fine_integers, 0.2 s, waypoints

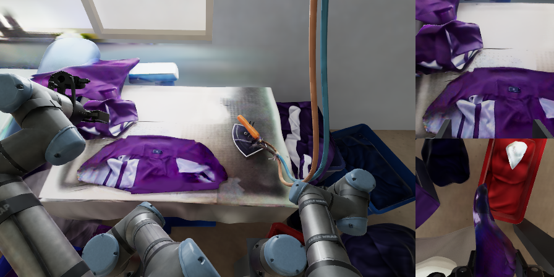R 186 -519 65, 0 0 -100, -97 23 0, 43. L 372 337 424, 48 -1 -88, -2 -100 0, 87. Camera -82 -28 992, 56 -2 -83, -1 -100 2
18649,-51859,6460,19424,-24678,9,4282,37156,33745,42414,30348,-317,7798,8732

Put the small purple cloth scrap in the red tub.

13377,-58320,-1109,17285,-26218,0,322,37157,33746,42416,30348,-317,7799,8735
